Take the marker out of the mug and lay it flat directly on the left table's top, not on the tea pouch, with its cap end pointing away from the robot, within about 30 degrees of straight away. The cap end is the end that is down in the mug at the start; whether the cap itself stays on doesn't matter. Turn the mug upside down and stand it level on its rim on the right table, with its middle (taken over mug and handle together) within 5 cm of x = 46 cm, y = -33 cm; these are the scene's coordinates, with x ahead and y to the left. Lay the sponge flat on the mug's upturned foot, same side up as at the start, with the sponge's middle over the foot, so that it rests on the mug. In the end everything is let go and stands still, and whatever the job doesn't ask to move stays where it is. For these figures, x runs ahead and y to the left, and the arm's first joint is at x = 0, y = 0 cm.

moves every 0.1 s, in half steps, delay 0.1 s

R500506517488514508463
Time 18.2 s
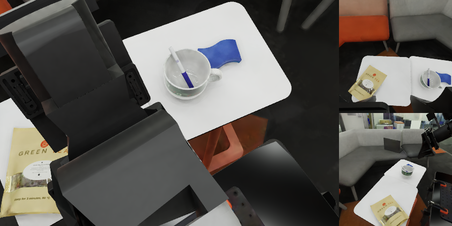C567 R469594295457562566584501554073

R501512533476528514463
R501524555461548524475
R508546565447560529500
R511564563438570533509
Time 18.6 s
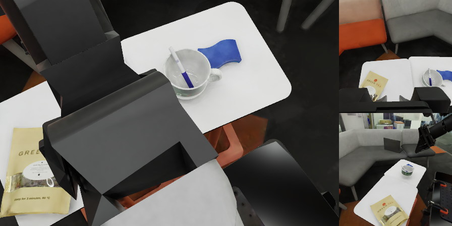C567 R468592303461563567590512541032

R513568561434574535500
R514568560434576538500
R520568561435580537500
R526574560437582538500
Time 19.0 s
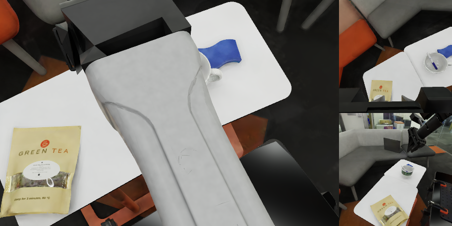C567 R469599316473574561594533501035

R529578557438584537500
R537584557439586534500
R539586558439588534500
R546592558442588532500
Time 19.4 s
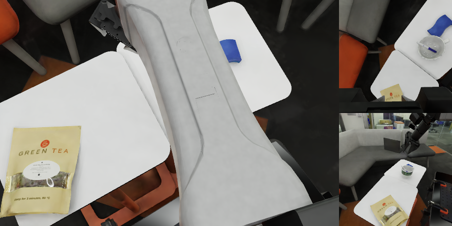C567 R474607330482584551578543455035

R551598555442590532500
R558604550444592531500
R561606548445592530500
R569612541444594528500
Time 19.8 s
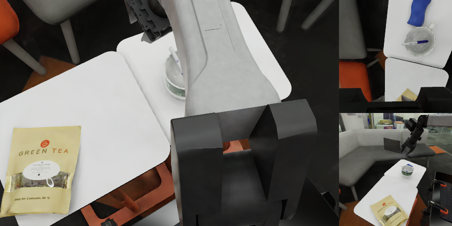C567 R482619343489592538544539419035

R574614537446594527500
R578618529446594524500
R582622522446594524500
R574614513451586521500
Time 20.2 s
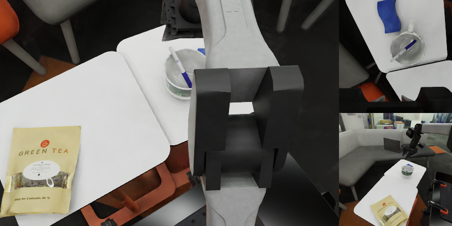C567 R494633353491597523498523403035

R567606506455578519500
R540574495466554514500
R515548487475532510500
R499528481481516508500
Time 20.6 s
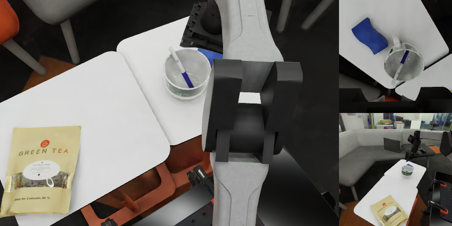C567 R504645357491599511464507407035

R496522483485510506500
R496526483486506505500
R497536481486504505500
R497538481485502503500
